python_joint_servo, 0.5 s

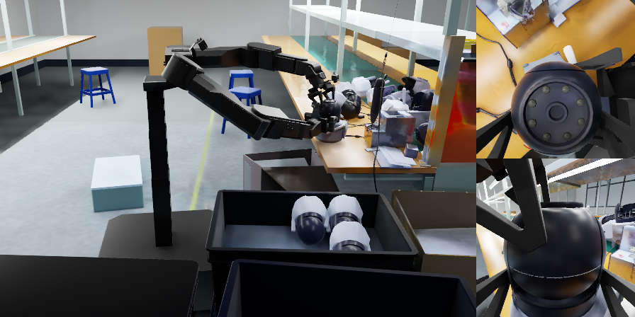R joints -58 29 77 -61 -64 10 -25, 755 -95 116, 73 67 15, 68 -73 0, 96. L joints 90 -2 -98 44 95 -7 -54, 763 -67 171, 33 -38 -87, -75 -66 0, 90. Torso joints 121. Base. Camera 101 -2050 658, 12 93 -34, 99 -13 0
right.servo_j([-1.013, 0.515, 1.350, -1.068, -1.118, 0.182, -0.443])
right.gripper.move(0.096)
left.servo_j([1.575, -0.032, -1.716, 0.761, 1.663, -0.130, -0.947])
left.gripper.move(0.090)
torso.move(0.121)
base.move(0.000, 0.000, 0.000)

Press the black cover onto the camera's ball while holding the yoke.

right.servo_j([-0.998, 0.515, 1.363, -1.061, -1.117, 0.182, -0.433])
right.gripper.move(0.100)
left.servo_j([1.575, -0.023, -1.716, 0.748, 1.663, -0.128, -0.963])
left.gripper.move(0.100)
